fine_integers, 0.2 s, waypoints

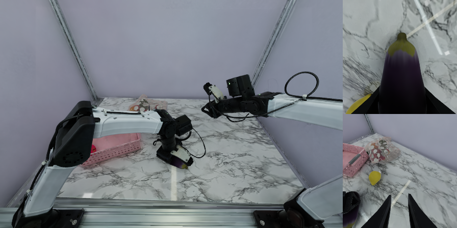R 391 -167 202, 63 50 -60, 62 -78 0, 30. L 239 -6 30, 6 -10 -99, -83 55 -10, 63. Camera -90 2 574, 76 -1 -65, 0 -100 2
39067,-16741,20208,-24238,-8474,-12164,3043,23943,-600,3008,-14772,27648,-1827,6259

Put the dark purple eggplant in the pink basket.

39071,-16734,20205,-24290,-8631,-12075,3018,23960,-752,3251,-14849,27605,-1876,5770
